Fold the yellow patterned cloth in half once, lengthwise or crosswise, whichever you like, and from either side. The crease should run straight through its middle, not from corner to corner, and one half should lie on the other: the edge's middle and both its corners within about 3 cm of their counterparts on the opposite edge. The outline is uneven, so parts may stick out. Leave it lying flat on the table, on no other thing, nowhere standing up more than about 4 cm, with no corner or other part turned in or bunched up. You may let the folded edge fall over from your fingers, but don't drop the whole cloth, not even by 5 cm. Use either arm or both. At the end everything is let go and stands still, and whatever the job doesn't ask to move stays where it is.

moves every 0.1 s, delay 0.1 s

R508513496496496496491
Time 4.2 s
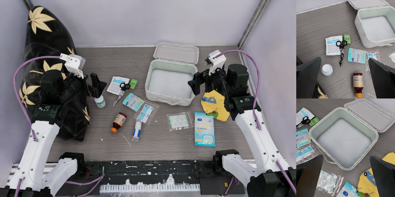C560 R551678375451534580585499553090 L448671368546530584589488455090

R515526492492492492491
R516528491491491491493
R516534487488487489491
R514535483488483488491
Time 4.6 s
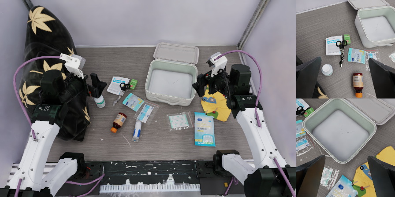C560 R556686374451544575583497555080 L448671368546530584589488455090

R511526485490484490493
R513525485491483490490
R513522485491482489491
R511516488493484491493
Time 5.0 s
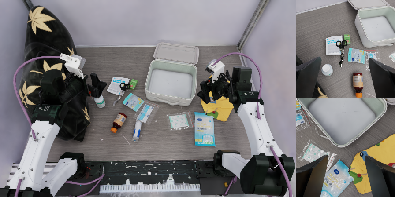C560 R562697370449559562576496565065 L448671368546530584589488455090

R514521486492484490491
R515524485491482490491
R513518487493484492493
R514521487491484491490
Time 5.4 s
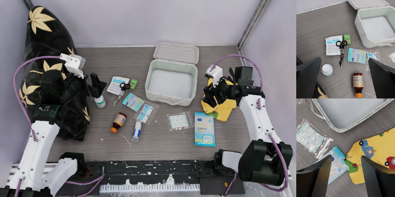C560 R568707366450571549567496574057 L448671368546530584589488455090

R515523485490483491491
R514518488492486492493
R518522488491486490491
R518521487491487490491
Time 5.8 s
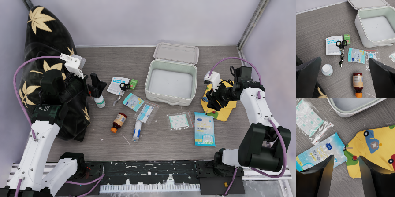C560 R572715363450579535557499582046 L448671368546530584589488455090

R519520488491487490493
R515513491494491493500
R513509493495492493491
R511506493496493494491
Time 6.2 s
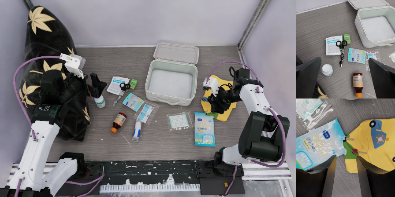C560 R577721361454585525548500587038 L448671368546530584589488455090

R510508493494493495493
R509508493494494496500
R509506493494495497500
R508503494496496497500
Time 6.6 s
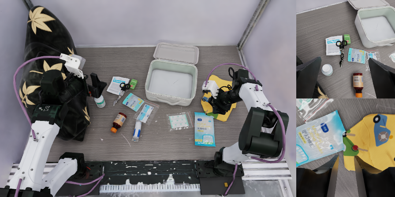C560 R579725360458589519543501590031 L448671368546530584589488455090

R508503495496496497500
R507503495496496497500
R506503494495497498500
R505501495496498499500
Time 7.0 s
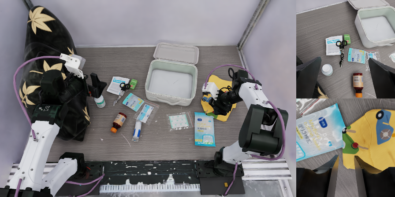C560 R581727359460590516540501591031 L448671368546530584589488455090

R503498496497499500500
R502496496497499500500
R501496496497499501500
R501496496497499501500
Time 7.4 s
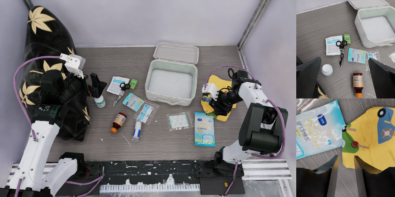C560 R581728359461591515540501592031 L448671368546530584589488455090

R500496496497500501500
R500496497
R499497497
R499499498
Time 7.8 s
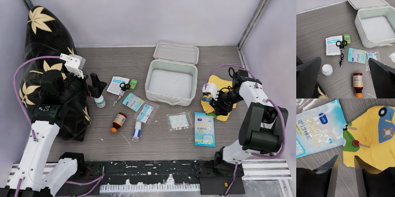C560 R582727358461591513539503592031 L448671368546530584589488455090

R500500498
hold
hold
hold
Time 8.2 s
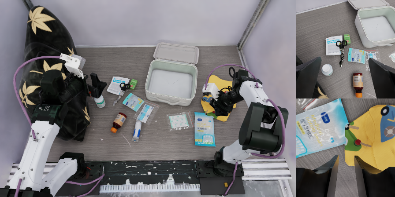C560 R582727357461591512540505592031 L448671368546530584589488455090

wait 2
R499510500
R499518499
R499520499
R498524497
R498522497
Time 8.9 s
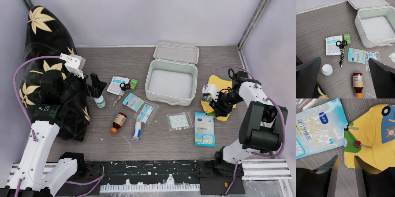C560 R582730357461591512540505592031 L448671368546530584589488455090

R499521498
R499519497
R499517498
R499516498
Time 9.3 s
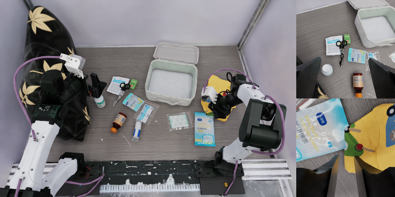C560 R582735357461591513540505592031 L448671368546530584589488455090

R499516498
R498515497
R498513496
R498511496
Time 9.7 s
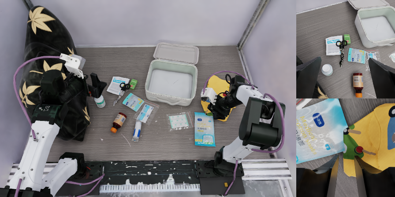C560 R582737358461591513540504592031 L448671368546530584589488455090

R498509496
R498508496
R498508495
R498508495
